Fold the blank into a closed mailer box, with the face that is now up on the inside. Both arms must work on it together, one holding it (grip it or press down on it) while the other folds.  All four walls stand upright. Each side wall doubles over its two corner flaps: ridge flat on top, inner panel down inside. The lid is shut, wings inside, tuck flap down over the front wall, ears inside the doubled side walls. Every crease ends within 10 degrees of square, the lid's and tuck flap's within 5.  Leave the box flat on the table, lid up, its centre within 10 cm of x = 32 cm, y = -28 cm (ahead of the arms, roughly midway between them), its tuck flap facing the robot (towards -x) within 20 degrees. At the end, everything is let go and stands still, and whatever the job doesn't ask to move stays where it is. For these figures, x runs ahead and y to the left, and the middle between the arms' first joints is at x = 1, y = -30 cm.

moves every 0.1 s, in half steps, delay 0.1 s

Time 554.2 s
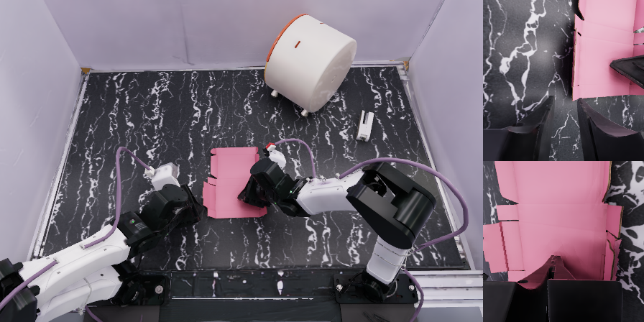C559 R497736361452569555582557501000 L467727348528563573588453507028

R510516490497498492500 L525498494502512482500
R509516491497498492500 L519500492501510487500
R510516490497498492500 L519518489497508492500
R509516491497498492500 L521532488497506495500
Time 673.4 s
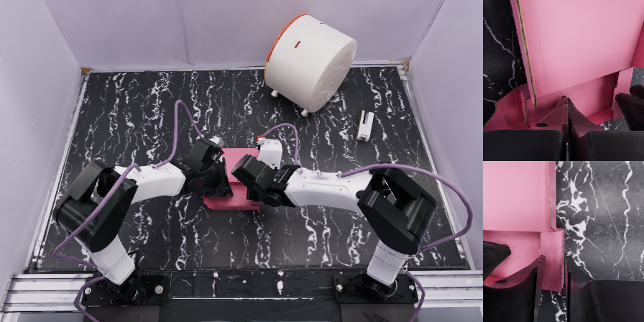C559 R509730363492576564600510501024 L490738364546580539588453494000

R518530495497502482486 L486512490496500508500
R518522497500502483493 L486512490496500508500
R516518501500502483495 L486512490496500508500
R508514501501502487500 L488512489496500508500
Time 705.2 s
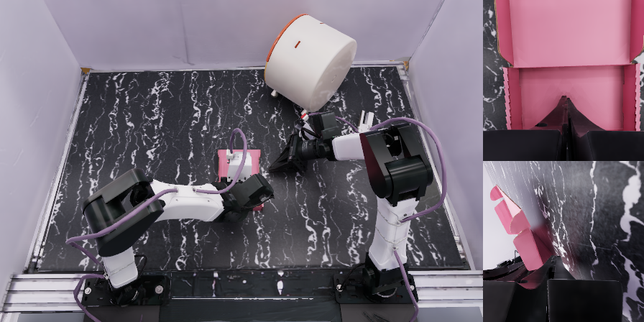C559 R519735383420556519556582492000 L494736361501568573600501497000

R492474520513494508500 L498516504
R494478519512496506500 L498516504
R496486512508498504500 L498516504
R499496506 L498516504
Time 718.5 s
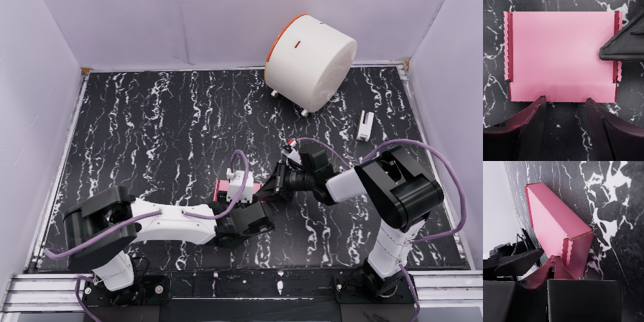C559 R507732359414547521548588500000 L495731346507567574600501491048

R504510495 L501516502
R504510495 L504512502
R504510495 L507508503
R504510495 L509504503
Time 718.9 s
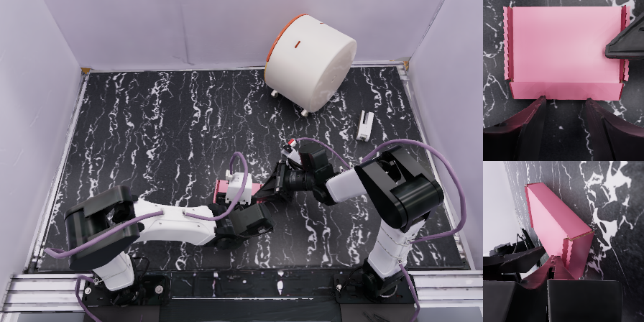C559 R507732359414547521548588500000 L494733345506567574600501490048

R504510495 L508504504
R504510495 L508504504
R504510495 L507504503
R504510495 L504504502
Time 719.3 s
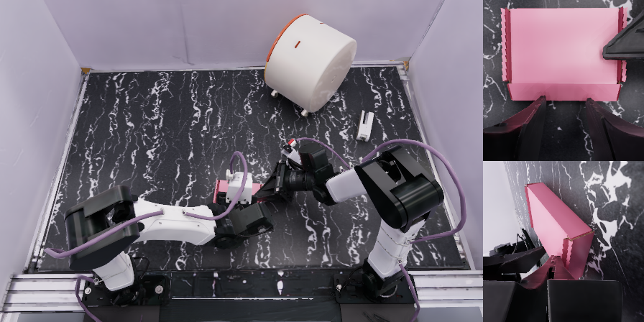C559 R507732359414547521548588500000 L495733346507567574599500490048

R504510495 L503504500
R504510495
R504510495
R504510495
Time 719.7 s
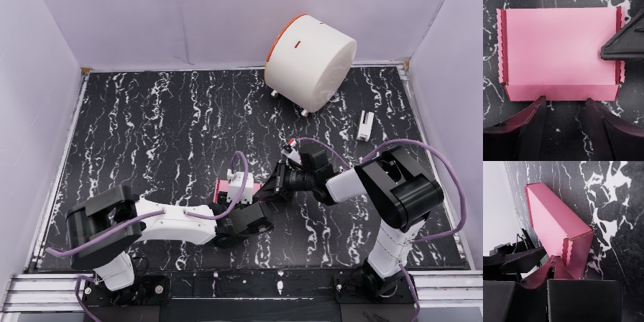C559 R507732359414547521548588500000 L495734346508567574599500489048

R503510493
R504510495
R504510495 L502504506
R504510495 L505508511
R503510493 L506508513
R504510495 L508506514
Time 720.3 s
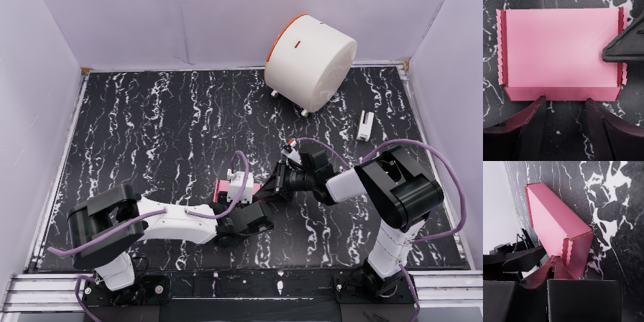C559 R507732359414547521548588500000 L495735347507568573599501489048

R504510495 L509500516
R504510495 L509498513
R504510495 L508498511499500498500
R504510495 L506500508494502499500
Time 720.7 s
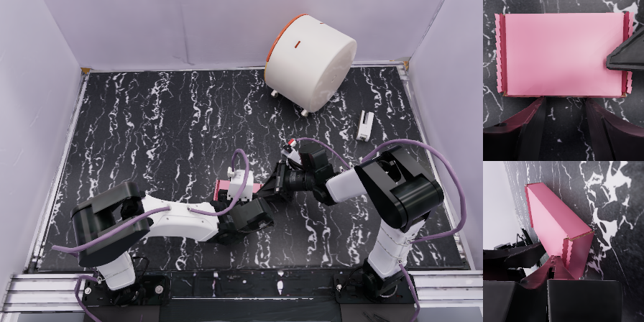C559 R507732359414547521548588500000 L495736349507568573599501490048

R504510495 L506496508494502499500
R504510495 L507492510
R504510495 L507490507
R504510495 L507490507
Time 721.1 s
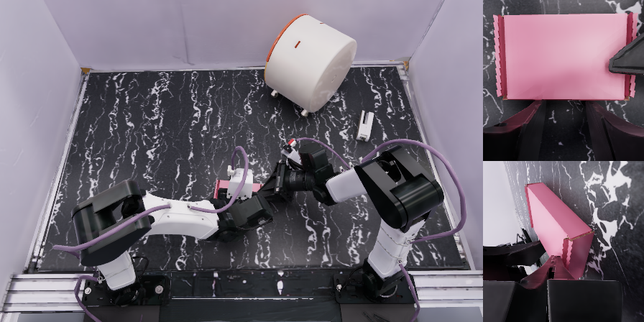C559 R507732359414547521548588500000 L495737349507569572599501489048

R503510493 L507490507
R504510495 L506490505
R504510495 L506490505
R504510495 L506490505
R504510495 L506490505
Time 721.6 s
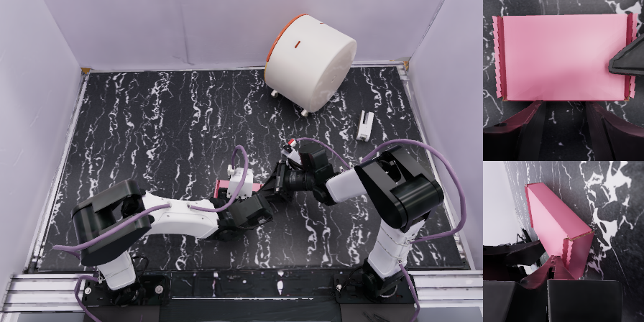C559 R507732359414547521548588500000 L495737349507570571599501489048

R504510495 L508490504
R503510493 L506490505
R504510495 L506490505
R504510495 L506492505
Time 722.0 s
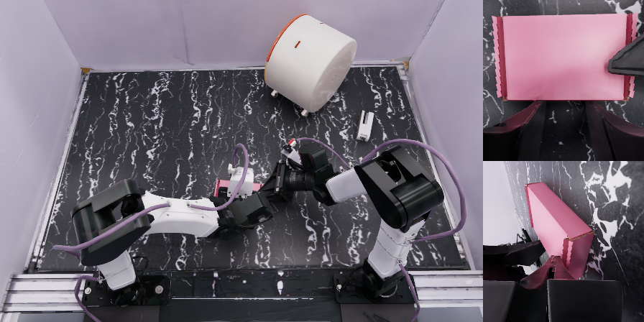C559 R507732359414547521548588500000 L495737349507571570599502488048

R504510495 L505494504
R503510493 L505494504
R504510495 L505494504
R504510495 L505494504
R504510495 L505494504
R503510493 L505496504
R504510495 L505496504
R504510495 L504496502
R504510495 L504496502
R504510495 L502496503
R504510495 L502496503
R503510493 L502496503
R504510495 L502496503
R504510495 L502496503
R504510495 L497494485503498498500
R504510495 L493490469506498498500
R504500492 L471476455500498497506
R506488488 L446464443493498500506
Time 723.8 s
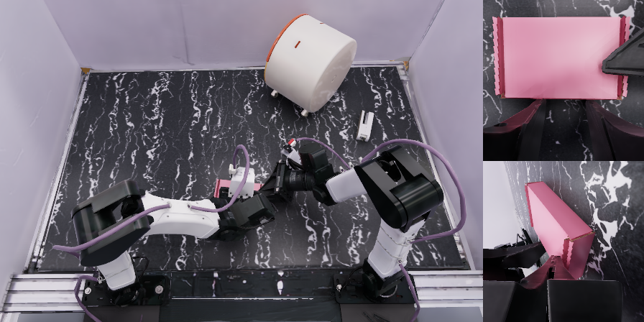C559 R507732359414547521548588500000 L496735349508568573599500489049

R506488488 L433478449486498505500
R531478478497508492500 L416488446479498515507
R558468472499518491500 L410502441474500523506
R564464473499520491500 L410512441472502527505
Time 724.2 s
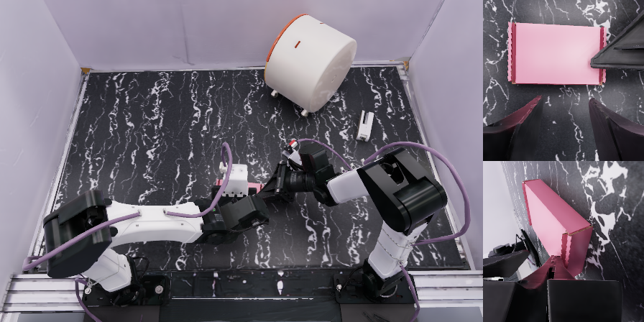C559 R509732356416550521551586497000 L495724346513565575599491490058

R564460470504514495500 L413500434463504524500
R556462475506510498500 L419496432454506522500
R546472475504504499500 L429500437456506521500
R540472477 L455502456463504516500
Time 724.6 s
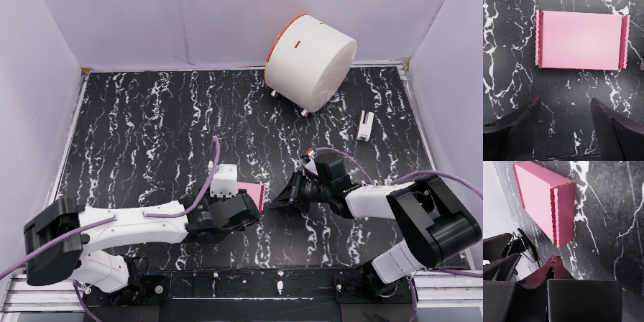C559 R518729349421555526555583491000 L487719342510571570599495491060

R533472482507498500500 L474512469470504516500
R532472480507498500500 L484520477473506517500
R528470481508496501500 L489524481475506517500
R521472485508496504500 L488530479477506519500
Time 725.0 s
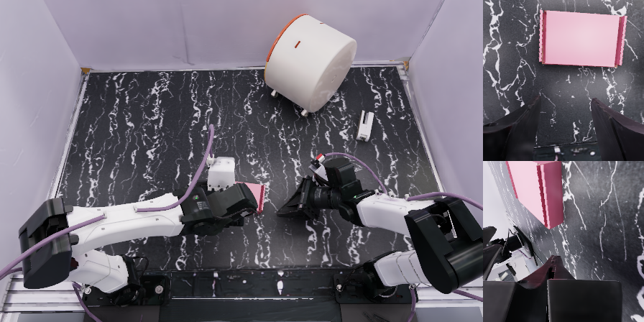C559 R524728345423557527557581490000 L487715342510574566599494492060

R512474496506496505500 L482532474478506518500
R502472506505496507500 L478532472479506515500
R496466515507494507500 L474532469479506515500
R492460523509494509500 L472532471479506515500
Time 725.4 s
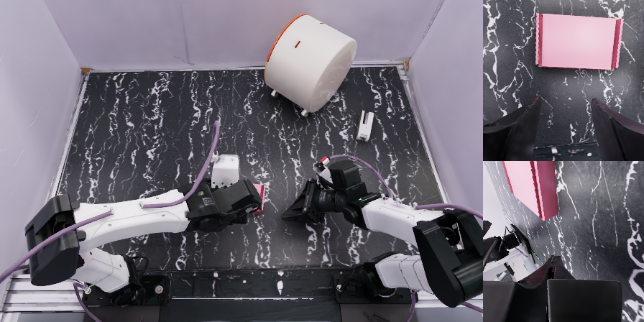C559 R526728343424559527559580489000 L489714343509575566600495492060

R489454530511496509500 L474532469479506515500
R487450534512496511500 L474532469479506515500
R488448535515496511500 L475530471481506515500
R488450532515496511500 L478524476485506513500
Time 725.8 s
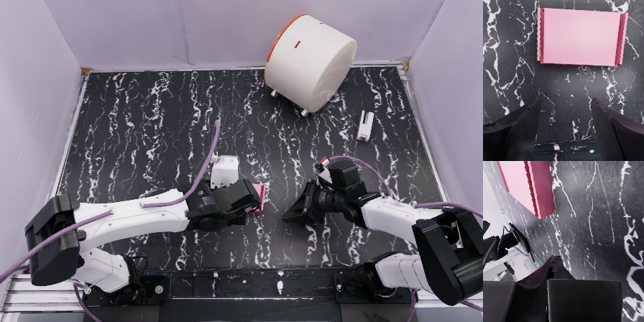C559 R526729342425561525560579488000 L487716342508577563600496491060

R489452530515496511500 L484518484490504510500
R489452530515496511500 L489512491495502506500
R489452530515496511500 L495508496
R489456527514496510500 L497504500
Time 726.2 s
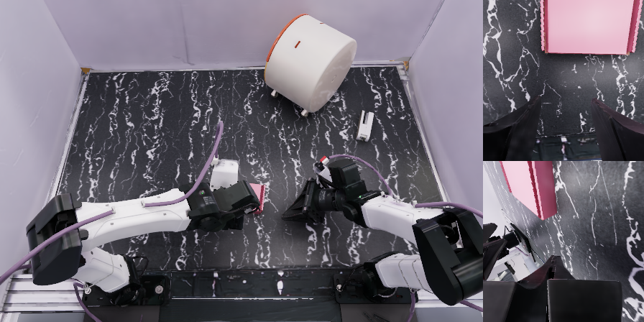C559 R526727344424559526558580489000 L485718339506581558599500489060

R491468516510496508500
R495482506506498505500
R498492501
hold
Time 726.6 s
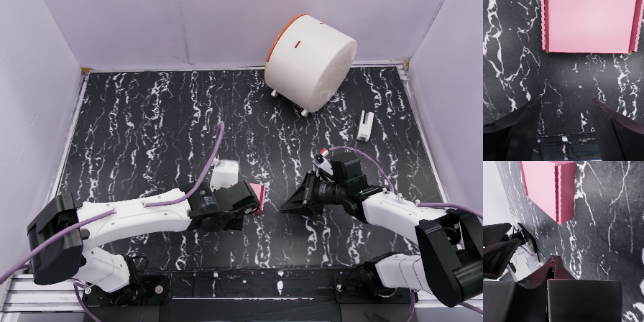C559 R525723346421555527556583493000 L485718339506581558599501489060

hold
hold
hold
hold
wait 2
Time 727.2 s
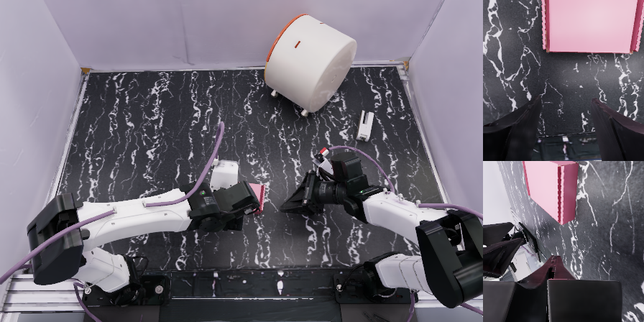C559 R525722346421555528555583494000 L485718339505582558599501489060

hold
R502504499
R502504499
R500504497
R500504497
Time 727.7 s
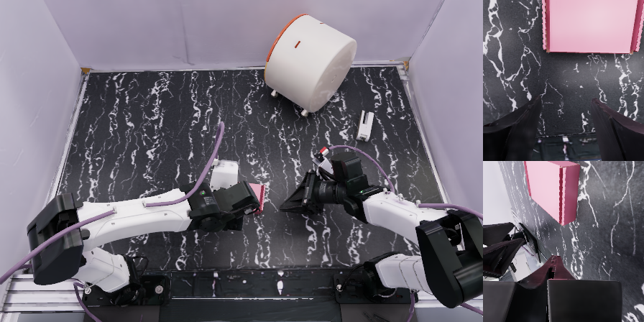C559 R525722347421554528555583495000 L485718339505581558599501489060

R500504497
R502504499
R502504499
R500504497
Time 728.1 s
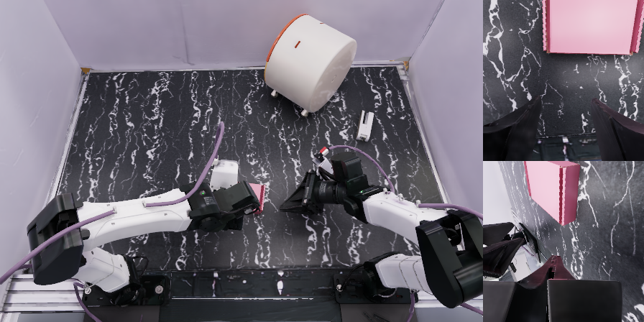C559 R525722347421554528555583495000 L485718339505581558599501489060

R500504497
R502504499
R500504497
R500504497
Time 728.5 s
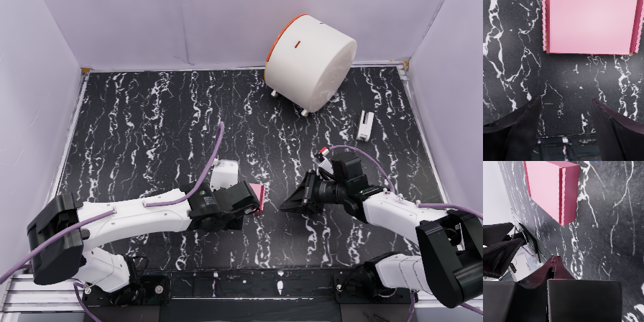C559 R525722347421554528555583494000 L485718339505581558599501489060

done
